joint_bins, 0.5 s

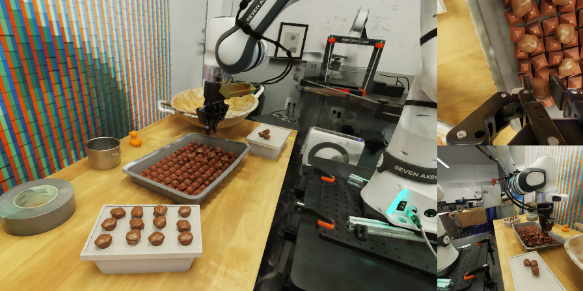R joints -7 19 3 -129 -1 150 14, 549 -30 92, 3 0 -100, 27 96 1, 23. Camera 213 680 414, 35 -83 -43, -90 -43 9

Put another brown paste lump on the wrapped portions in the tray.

129 143 128 133 126 141 130 70
